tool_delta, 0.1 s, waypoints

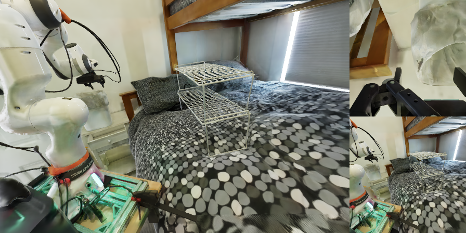R -619 195 1074, -12 83 54, -98 0 -21, 76. Camera 484, -6 44 90, 99 14 0

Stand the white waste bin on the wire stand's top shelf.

R482500593494497492499
